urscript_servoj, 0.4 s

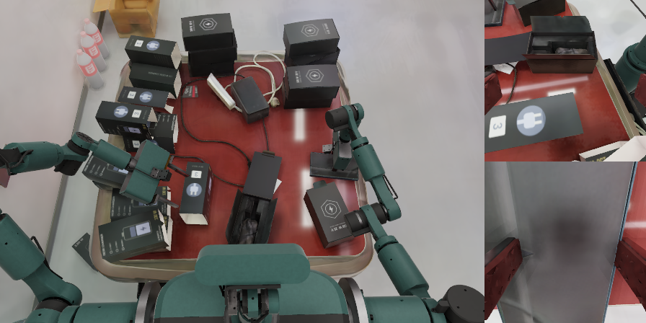R joints 163 -101 73 33 14 -103 116, 551 -320 24, -5 2 -100, 99 -13 -6, 58. L joints -60 67 90 -114 -32 -57 -40, 359 186 247, -20 -74 -64, -96 27 0, 86. Camera -38 11 1183, 46 0 -89, -2 -100 -1
servoj([2.8456, -1.7591, 1.2777, 0.5750, 0.2407, -1.7918, 2.0295]) # right
rq_move(82) # right
servoj([-1.0518, 1.1774, 1.5792, -1.9938, -0.5559, -0.9972, -0.6985]) # left
rq_move(1) # left

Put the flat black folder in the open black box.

servoj([2.8355, -1.7577, 1.2744, 0.6130, 0.2339, -1.8131, 2.0357]) # right
rq_move(98) # right
